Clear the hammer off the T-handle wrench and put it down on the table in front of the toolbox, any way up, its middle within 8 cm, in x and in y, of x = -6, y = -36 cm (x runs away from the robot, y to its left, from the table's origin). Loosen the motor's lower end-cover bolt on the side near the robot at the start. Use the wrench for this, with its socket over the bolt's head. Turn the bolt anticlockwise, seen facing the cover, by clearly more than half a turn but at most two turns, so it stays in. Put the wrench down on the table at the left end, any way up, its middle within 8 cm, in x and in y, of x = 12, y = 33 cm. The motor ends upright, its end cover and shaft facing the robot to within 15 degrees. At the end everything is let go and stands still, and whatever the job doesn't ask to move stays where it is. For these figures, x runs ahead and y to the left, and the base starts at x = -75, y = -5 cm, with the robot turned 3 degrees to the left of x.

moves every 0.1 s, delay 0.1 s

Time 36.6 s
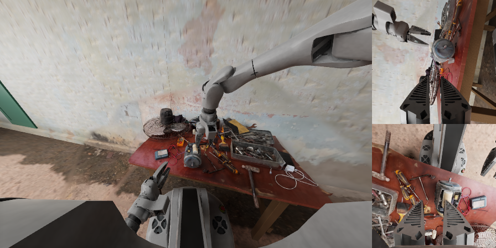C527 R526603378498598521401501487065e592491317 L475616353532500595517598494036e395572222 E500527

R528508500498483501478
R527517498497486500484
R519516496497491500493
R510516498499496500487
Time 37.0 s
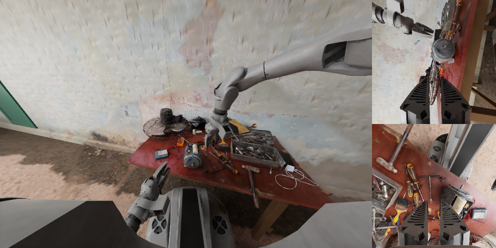C527 R537608378493598517406500465039e599495315 L475616353532500595517598494036e395572222 E500527

R505516499500498500486
R503515500500499500492
R503513501
R503511501
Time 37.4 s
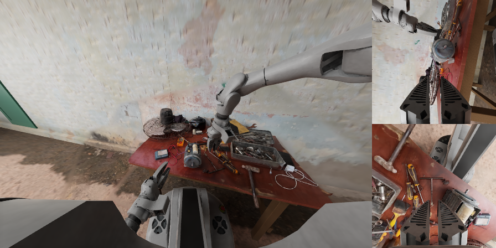C527 R539613378493598516407500464025e600499315 L475616353532500595517598494036e395572222 E500527

R503509500
R503507501
R503507501
R502507501
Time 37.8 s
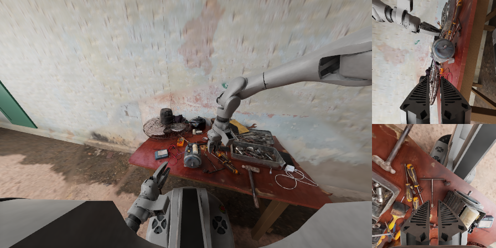C527 R539616377493598516407499464025e601500315 L475616353532500595517598494036e395572222 E500527

R502507501
R502505501
R502502501
hold
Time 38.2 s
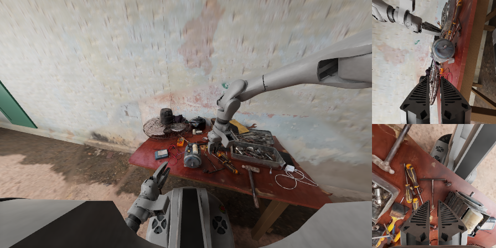C527 R540618377493598516407499464025e601501315 L475616353532500595517598494036e395572222 E500527

hold
hold
hold
hold
hold
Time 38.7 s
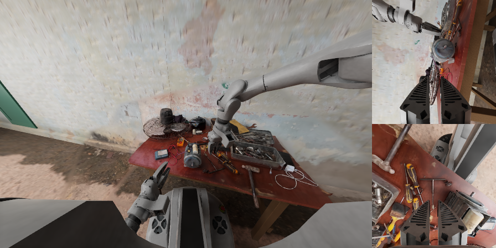C527 R540618378493598516407500464025e601502315 L475616353532500595517598494036e395572222 E500527

R500515504
R501527507
R501530505
R500518502
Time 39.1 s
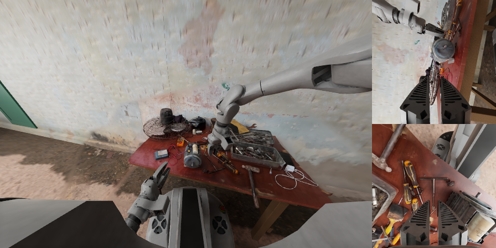C527 R540626380493598517407500464025e600505317 L475616353532500595517598494036e395572222 E500527

R499515502
R499515504
R499516503
R500513503
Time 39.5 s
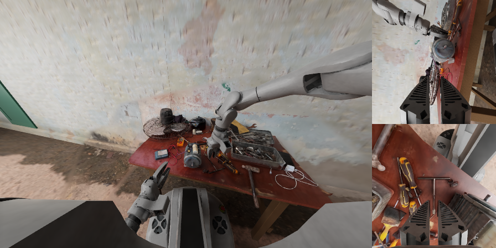C527 R540631381493598516407500464025e599509318 L475616353532500595517598494036e395572222 E500527

R500508502
R500506501
R499507501
R499507502
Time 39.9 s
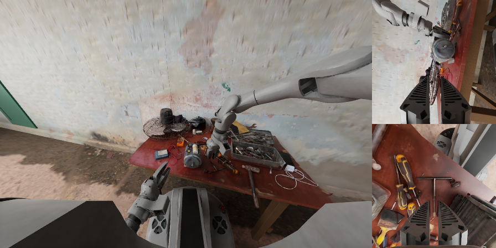C527 R540635381493598516407500464025e598511319 L475616353532500595517598494036e395572222 E500527

R499507502
R500507502
R500507501
R500504501
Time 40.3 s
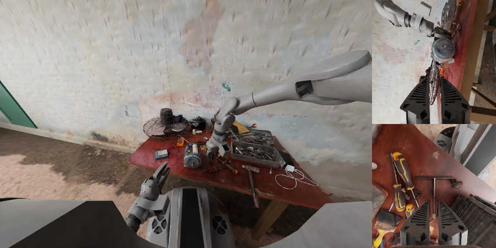C527 R540637382493598516407500464025e598512319 L475616353532500595517598494036e395572222 E500527

hold
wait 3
R500501501
R500503500
R500504500
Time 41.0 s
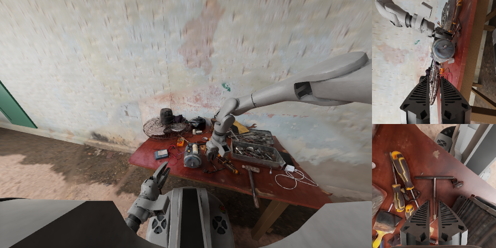C527 R540638382493598516407500464025e597513319 L475616353532500595517598494036e395572222 E500527

R499504500
R500503500
R500503500
R500503500
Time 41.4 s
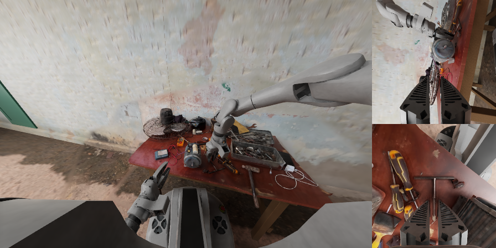C527 R540639382493598516407500464025e597513320 L475616353532500595517598494036e395572222 E500527

R500504500
R500502500
R500500500
hold
R500499500
R500498499
R501497499
R501498499
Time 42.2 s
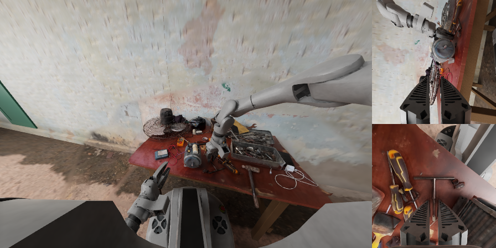C527 R540640382493598516407500464025e597514320 L475616353532500595517598494036e395572222 E500527

R501498500
hold
R500498500
R500498501500500500474
R500499500500500500474
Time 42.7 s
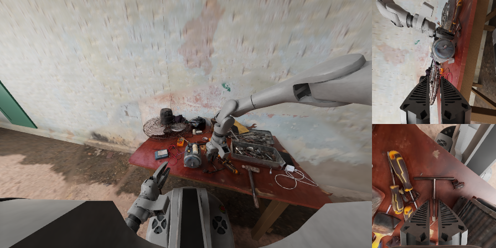C527 R540639382493598516407500464008e597513319 L475616353532500595517598494036e395572222 E500527

R500499500500500500491
R500499500500500500494
R500500500500500500494
R500500499500500500494
R500483499
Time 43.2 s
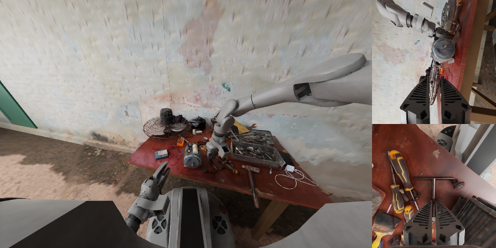C527 R540639382493598517407500464006e598513319 L475616353532500595517598494036e395572222 E500527

R500465500
R500456501
R499454502
R498471502
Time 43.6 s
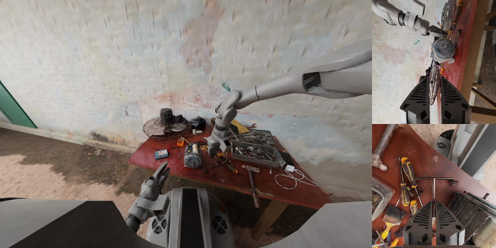C527 R541625381494598516407500464006e599506318 L475616353532500595517598494036e395572222 E500527

R498489502
R499498500
hold
hold
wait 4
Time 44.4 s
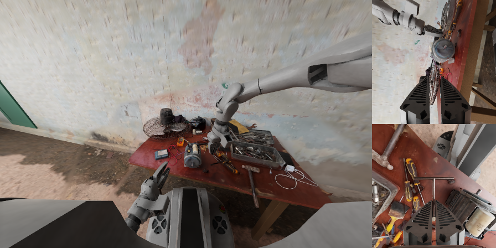C527 R540622382493598517407500464006e599504317 L475616353532500595517598494036e395572222 E500527

B497496500
B493493500
B490489500
B487486500
B485485500
B484484500
B484484500
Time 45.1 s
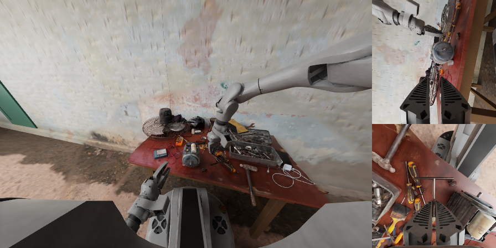C528 R543625379493598517407500464006e602507314 L478620351532500595517598494036e397575219 E500527

B484484500
B484484500
B484484500
B483484500
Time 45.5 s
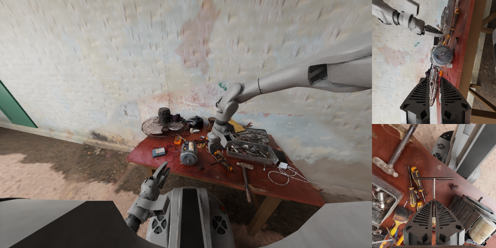C527 R543621381493598517407500464006e601503317 L478615353532500595517598494036e397571221 E500527

B483484500
B483484500
B483484500
B484484500
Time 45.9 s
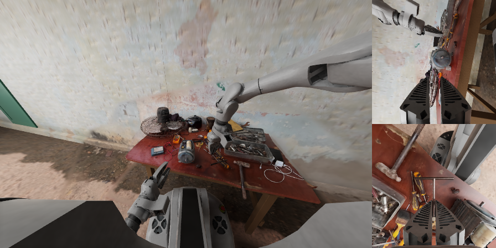C527 R543624381494598517406500465006e601506315 L477618353533500594517598494036e395574222 E500527

B484484500
B484484500
B484484500
B484484500
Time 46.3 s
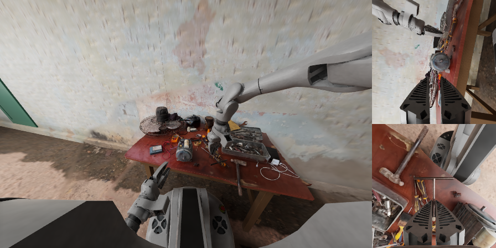C527 R543623380493598517407500464006e601505315 L477618352532500595517598494036e396573221 E500527

B484484500
B484484500
B484484500
B483484500
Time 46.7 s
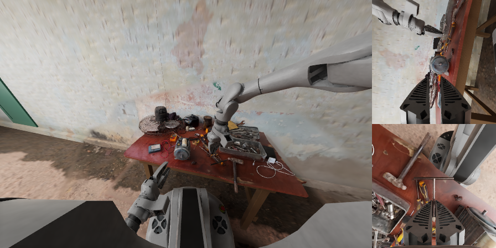C528 R542625380493598517407500464006e600507315 L476619352532500595517598494036e396574220 E500527

B483484500
B483484500
B484484500
B484484500
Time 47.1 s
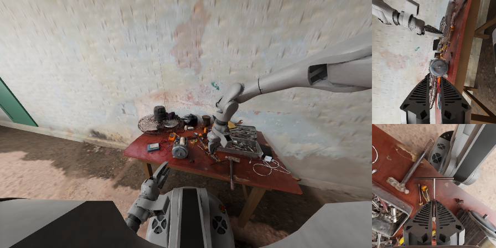C527 R542618380493598517407500463006e600500315 L477613351532500595517598494036e396568220 E500527

B484484500
B484484500
B484484500
B484484500
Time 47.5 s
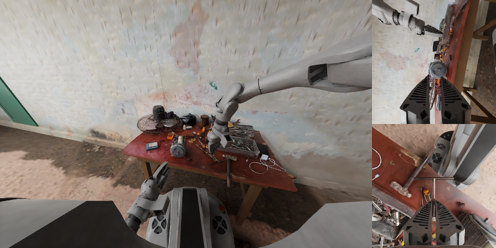C527 R541624381493598517407500463006e600506317 L476618353532500595517598494036e396574221 E500527

B483484500
B483484500
B483484500
B484484500
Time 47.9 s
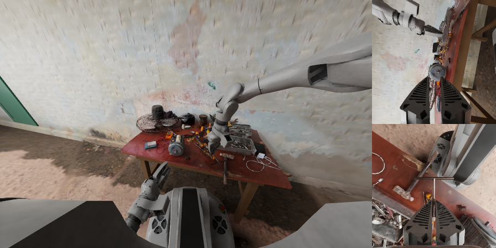C527 R540620384493598517407500464006e599502320 L475615356532500595517598494036e394570225 E500527

B484484500
B484484500
B484484500
B484484500
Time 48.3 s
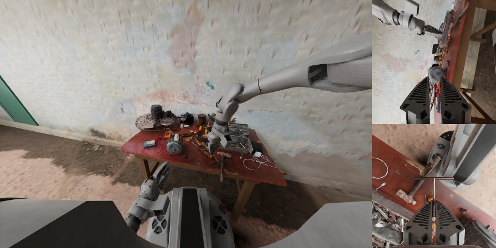C527 R544620381493598517407500463006e603502317 L479614353532500595517598494036e399570221 E500527

B484484500
B483484500
B483484500
B483484500
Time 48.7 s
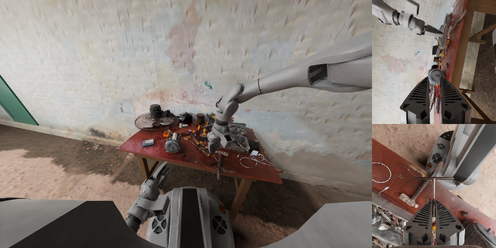C527 R542622379493598517407500464006e601504314 L477616350532500595517598494036e396572219 E500527

B487488500
B491491500
B494495500
hold
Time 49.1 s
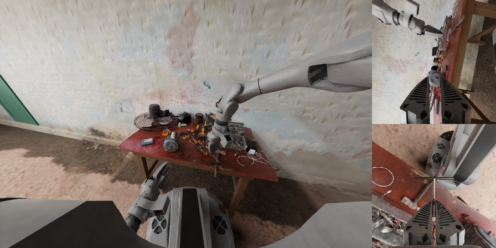C527 R544622379494598517406500465006e602504313 L479616351533500594517598494036e396572221 E500527

hold
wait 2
R490500499500504507494 L502501499503500508500
R481500497500507514494 L504501498506501515500
R478500498500509518494 L504501499506500518500
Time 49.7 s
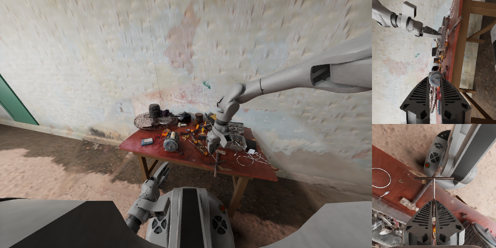C527 R540621377485597517406491468006e606505310 L480616348533500594507600498036e398572218 E500527

R478501498500509518494 L504501500506500518500
R479501499500510517494 L503500500507500518500
R479502498500510517494 L503501500507500518500
R478502497500509517494 L503501500506500518500
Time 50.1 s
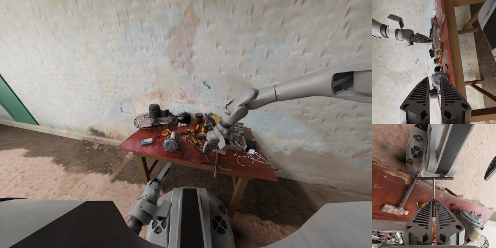C527 R530620376464591521408468480006e615511304 L482617348534499594480598508036e399574220 E500527

R479502497500509517494 L503500500506500518500
R480502498501509517494 L504500500506501518500
R480502499501510517494e518527479 L504501500506501518500
R480502498500510517494 L504501499507500518500
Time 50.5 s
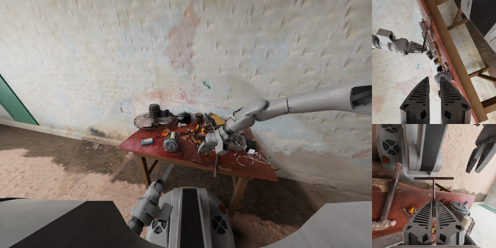C527 R521618375447581526415448489006e622517297 L484617347535500594459590515036e400575221 E500527

R481505496499509517494 L504501499507500518500
R481504497500509517494 L504501500506500518500
R480503497500509517494 L504500500506500518500
R480504496500509517494 L504501499506500517500
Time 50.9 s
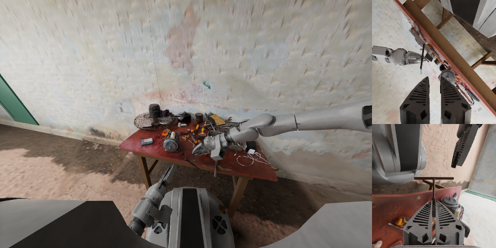C527 R510617375431563535433426499006e626527290 L486617347536500593434571525036e400576222 E500527

R480504496500509516494 L504501499506501517500
R482505496500509515494 L504501499506501516500
R485504496499507513494 L503501500505500514500
R488505496499506510494 L502502500504500512500
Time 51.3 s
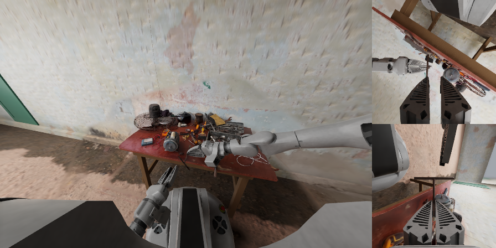C527 R503616374423547543451413505006e627534286 L487618346536500593421552531036e400576222 E500527

R493504498500504506494 L501501501502500506500
R494504497499503505494 L500501500502500505500
R493502499499503505494 L501500500502500506500
R493502498500503505494 L501501500502500506500
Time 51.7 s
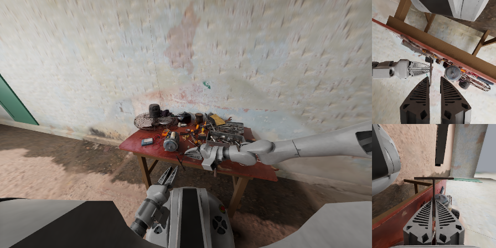C527 R500616374421540547459409508006e627538285 L488618346537501593416544533036e401576222 E500527

R493502498500503505494 L501500500502500506500
R493503498500503505494 L501501500502500506500
R493502498500503505494 L501501500502500506500
R495503497499502504494 L500501500501500504500
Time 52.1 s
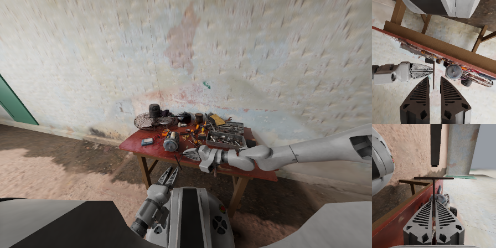C527 R497615374420534550466406509006e626541286 L488618346537500593413536534036e401576222 E500527

R498503498
R500503500
hold
hold
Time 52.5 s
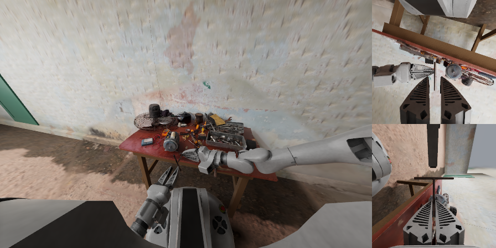C527 R496616374420533550467406509006e626542286 L488618346537501593413535534036e400576222 E500527

hold
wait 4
L503500510
L505500518
L504498518
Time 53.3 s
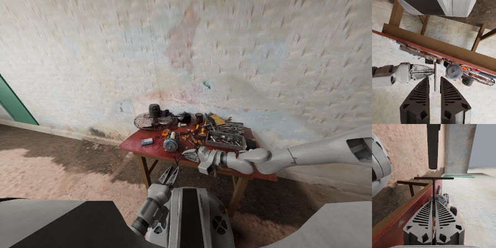C527 R496616374420533550467406510006e626542286 L489618349537501593412534535036e401577223 E500527

L504500514
L505501513
L504501512
L503501508
